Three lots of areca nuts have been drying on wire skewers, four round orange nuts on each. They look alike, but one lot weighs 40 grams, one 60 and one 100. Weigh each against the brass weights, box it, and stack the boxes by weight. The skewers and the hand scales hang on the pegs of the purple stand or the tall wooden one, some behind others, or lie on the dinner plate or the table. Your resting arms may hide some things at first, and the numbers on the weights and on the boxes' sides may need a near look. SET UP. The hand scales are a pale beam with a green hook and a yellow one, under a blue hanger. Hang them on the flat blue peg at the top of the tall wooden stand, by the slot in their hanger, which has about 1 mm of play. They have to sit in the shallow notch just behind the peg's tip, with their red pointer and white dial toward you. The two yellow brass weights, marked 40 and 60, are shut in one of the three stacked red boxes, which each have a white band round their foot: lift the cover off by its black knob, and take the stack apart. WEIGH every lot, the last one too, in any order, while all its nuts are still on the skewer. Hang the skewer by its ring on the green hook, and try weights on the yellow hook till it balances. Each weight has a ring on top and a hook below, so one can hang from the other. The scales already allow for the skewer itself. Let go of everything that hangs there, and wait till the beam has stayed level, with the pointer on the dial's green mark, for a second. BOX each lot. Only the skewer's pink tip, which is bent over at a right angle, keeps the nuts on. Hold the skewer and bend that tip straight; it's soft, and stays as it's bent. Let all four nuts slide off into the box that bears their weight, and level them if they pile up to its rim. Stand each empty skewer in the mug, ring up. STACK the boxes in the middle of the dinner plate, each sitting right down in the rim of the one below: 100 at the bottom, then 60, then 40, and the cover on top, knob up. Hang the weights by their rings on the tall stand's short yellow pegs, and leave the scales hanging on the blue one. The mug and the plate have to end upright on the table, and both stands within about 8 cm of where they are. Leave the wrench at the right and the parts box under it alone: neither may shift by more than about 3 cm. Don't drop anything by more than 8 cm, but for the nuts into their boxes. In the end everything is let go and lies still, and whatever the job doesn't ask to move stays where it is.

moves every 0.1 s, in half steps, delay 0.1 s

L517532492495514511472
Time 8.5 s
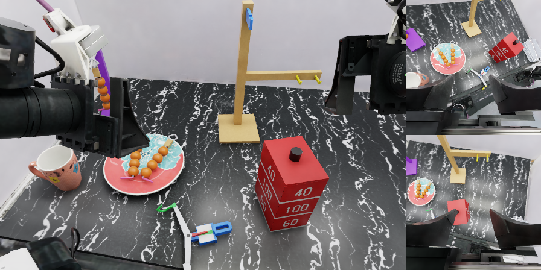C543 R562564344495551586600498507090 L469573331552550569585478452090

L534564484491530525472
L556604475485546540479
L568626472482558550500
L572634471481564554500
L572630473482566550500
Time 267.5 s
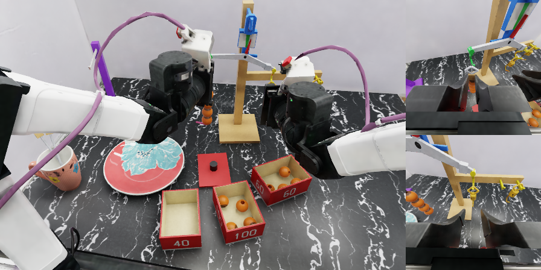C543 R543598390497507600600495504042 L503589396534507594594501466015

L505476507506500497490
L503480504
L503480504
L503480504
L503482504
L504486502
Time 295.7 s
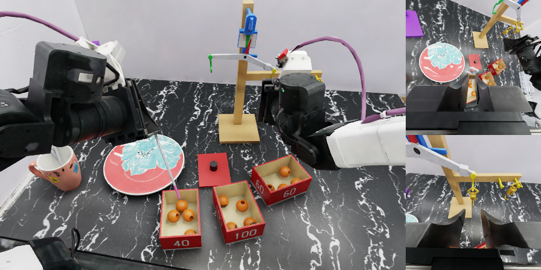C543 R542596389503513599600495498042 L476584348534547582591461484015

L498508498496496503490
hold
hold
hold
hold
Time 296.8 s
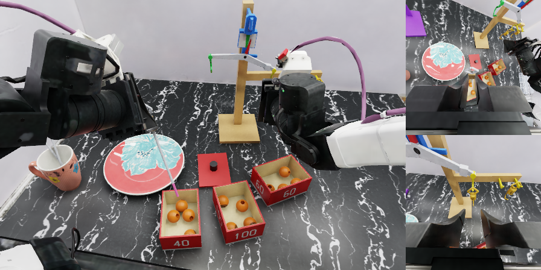C543 R542596389503513599600495498042 L476576349532546583591461486015

L379466531511494526490
L361472533512498532490
L361468531516506534490
L369464532518512534490
L379464533518518534490
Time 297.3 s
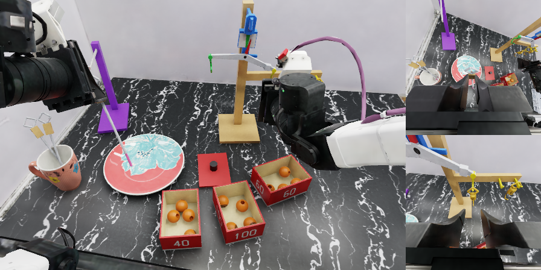C543 R542596389503513599600495498042 L442569358507542591597476503015

L384460538520522535490
L387454547522524535490
L388452555524526535490
L422490545522526531490
L453526535523526525490
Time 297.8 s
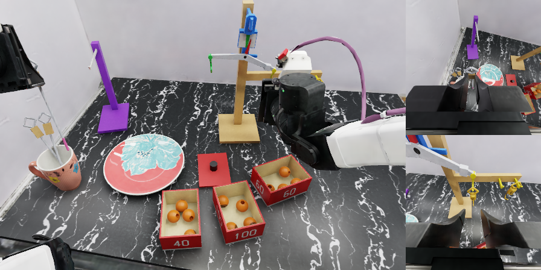C543 R542596389503513599600495498042 L415566366498537593600492506015

L494558517518526518490
L509574507515522512490
L508572503513516510490
L506572501513514510490
L504578499511512507490
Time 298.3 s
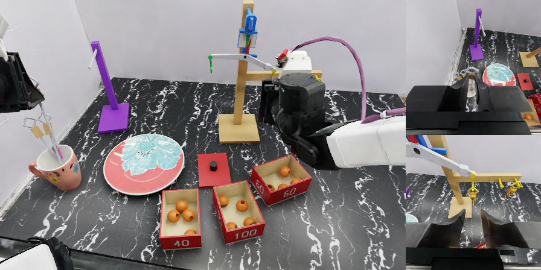C543 R542596389503513599600495498042 L415579366503535594600495499015

L502584498509510507490
L502578498509510505490
L502566498509510507490
L502548500511510507490
L504536500511510507490
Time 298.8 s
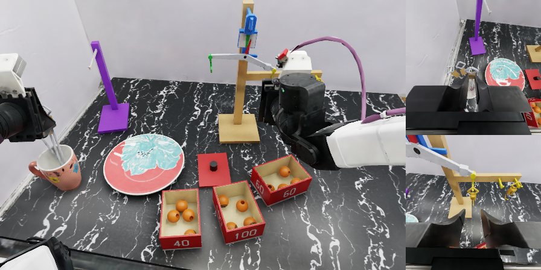C543 R542596389503513599600495498042 L415595365503535594600496499015

L506522503511510505490
L506514501509510505490
L506506501507510505490
L508506499506510503490
L508510497504510502490
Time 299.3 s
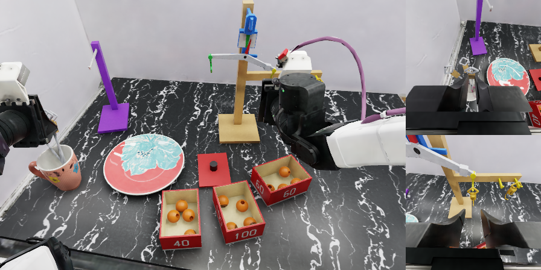C543 R542596389503513599600495498042 L414596365503533594600497498015

L508510497504510502490
L508510497504508502490
L508508499502506500490
L504502500
hold
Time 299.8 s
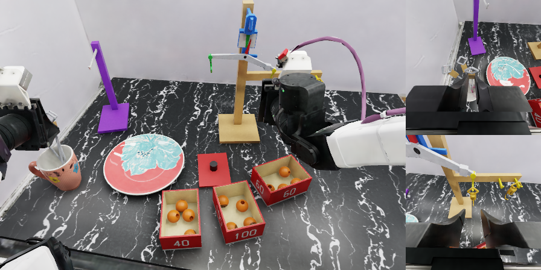C543 R542596389503513599600495498042 L415598365506531595600499494015

hold
hold
hold
R502506520
R503512541500498498500
R501510555
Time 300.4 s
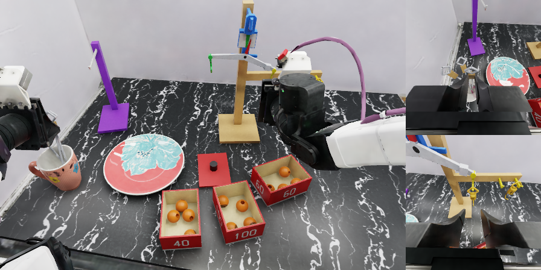C543 R542599390502515599600495498042 L415597365507531595600498493015

R505496561
R503476559508500501500
R499470554508500501500
R499470540508500501500
R501476526506500499500
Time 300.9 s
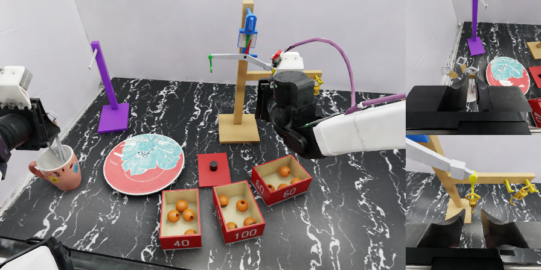C543 R542602399502516599600495498042 L415598365507531595600498493015

R504482515
R504482513
R504482513
R504480513
R505480511
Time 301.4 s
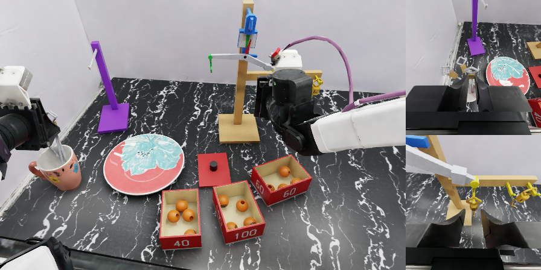C543 R542601401502515599600495498042 L415598365507531595600498493015

R503486506
R502494502
hold
hold
R500498500500500500460 L500500500500498500527
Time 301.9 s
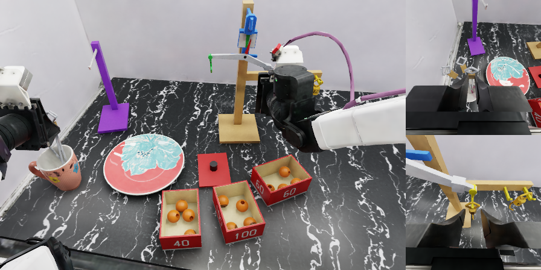C543 R543599401503514599600494498036 L415598365506531595600498494015

R500498500500500500460 L500500500500500500527
R500498500500500500471 L500500500500500500525
R500498500500500502485
R500498500500500502485
R500498500500500500485
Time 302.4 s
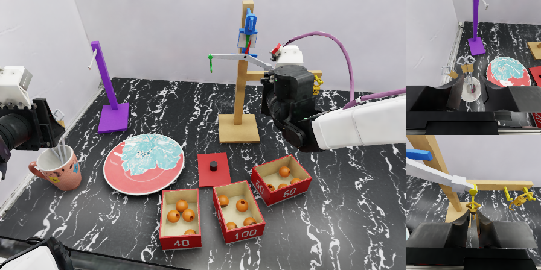C543 R542600401502514599600494498016 L415598365506531595600499494041

hold
L500494482
L500488466
R502490500 L501484456
R502482498 L510482455
R500476496 L516490472500510500500
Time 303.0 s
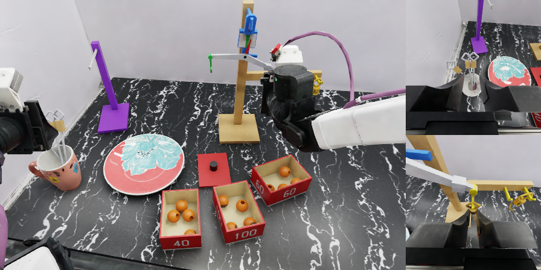C543 R542600401503515599600494498016 L413596360502530595600499499041

R499470494 L516494486498510500500
R497466490504498502490 L517494496500510500500
R496460487 L514492498500510500500
R495454479506498503490 L514490500502510500500
R495450471506498503490 L512490501502508502500
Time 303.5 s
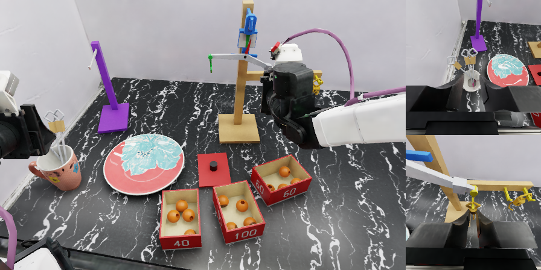C543 R543598401503516599600493499016 L414596358504531595600498497041

R493456455506498503490 L508490501502506502500
R495468441 L506494501
R497486445 L504498500
R497498459
R499502478
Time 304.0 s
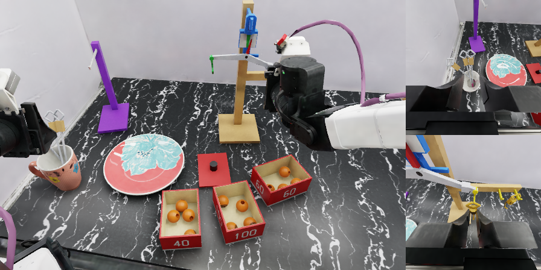C543 R542592395500513599600494501016 L415595358505530595600499495041

R504506482
R504506482
R504506482
R502502484
R499492490
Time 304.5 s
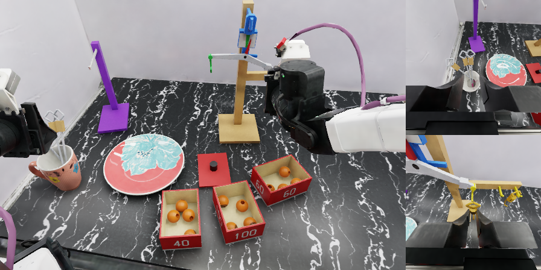C543 R542594393501515599600493500016 L415595358505530595600499495041

R499488496
R500490500
hold
hold
hold
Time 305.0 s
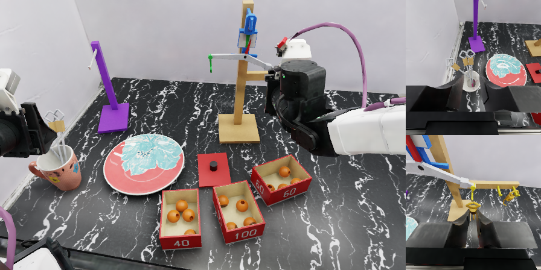C543 R542593393502514599600494499016 L415595358506531595600499495041

R505502495486500502490 L535508492492498499500
R512504485471502503490 L570516484484496498500
R516506472451502504490 L608528473472492497500
R515496464437500506490 L618536460464480496500
R529502459429498507490 L606548455454466494500
R548522454419498506490 L592552455450454496500
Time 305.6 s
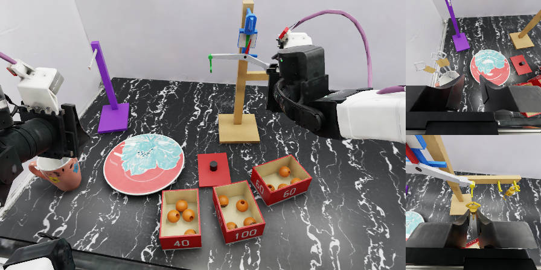C543 R543589390502533594600497499016 L442597354519541589598498480041

R583554466429498501490 L576548457452444500500
R605570483444496499490 L569546464455438503500
R595578502458494499490 L568542468461438505500
R573566515470492498490 L576534471467442504500
R531552530480488498490 L586528472471446503500
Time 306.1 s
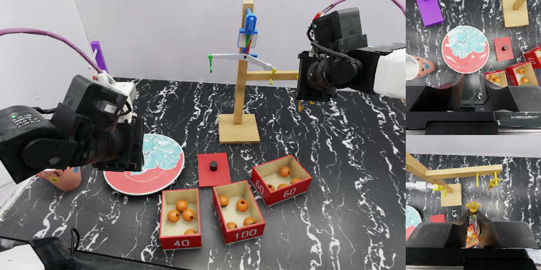C543 R563595390505557582600499494016 L470606343508571570600496493041

R505534541486488498490 L596524474472452501500
R494516535492488499490 L600524470472456501500
R493506523494490499490 L605526469472460501500
R499506510494492499490 L607528465469464502500
R501506508494494497490 L610532461468468502500
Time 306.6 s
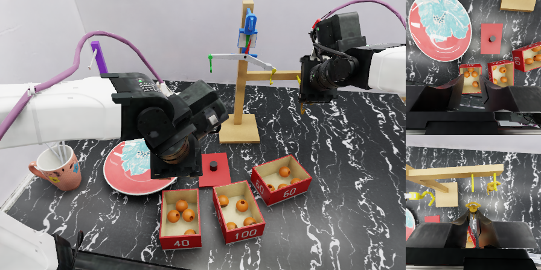C543 R562597393502559581600500498016 L496610338497584554599496510041

R503506508494494497490 L610532457464470502500
R503508506494496497490 L608532455464474502500
R503510506494496499490 L584528458467478504500
R504512500494498499490 L557524463473482507500
R502510498 L515516474483486510500
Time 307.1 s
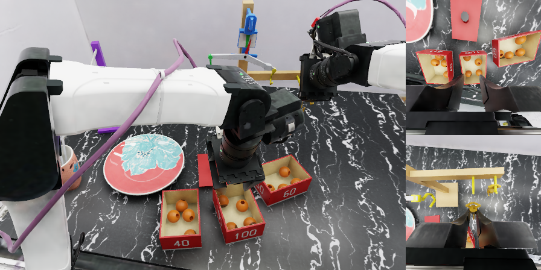C543 R562598394501561579600499500016 L520615333497593537598495521041

R500504498 L490508481489488511500
L477504489495492511500
R500496502 L477504493497494510500
R500496502 L480502496499494510500
L482502498501494508500
